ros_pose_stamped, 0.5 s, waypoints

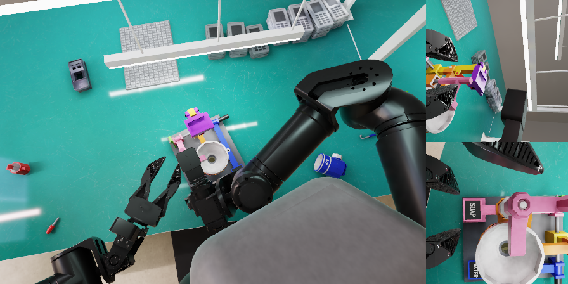R 225 68 109, 19 5 -98, 24 -97 0, 56. L 310 137 222, 81 -57 -16, -58 -81 -7, 35. Camera 168 51 861, 27 -6 -96, -21 -98 0
right_pose: {position: {x: 0.2250, y: 0.0684, z: 0.1087}, orientation: {x: -0.988, y: -0.122, z: -0.098, w: 0.014}}
right_gripper: {position: 0.0558}
left_pose: {position: {x: 0.3100, y: 0.1374, z: 0.2224}, orientation: {x: 0.719, y: -0.254, z: 0.623, w: 0.174}}
left_gripper: {position: 0.0355}

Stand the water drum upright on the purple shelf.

right_pose: {position: {x: 0.2252, y: 0.0684, z: 0.1086}, orientation: {x: -0.988, y: -0.122, z: -0.098, w: 0.013}}
left_pose: {position: {x: 0.3247, y: 0.1994, z: 0.1895}, orientation: {x: 0.624, y: -0.402, z: 0.645, w: 0.183}}
left_gripper: {position: 0.0366}
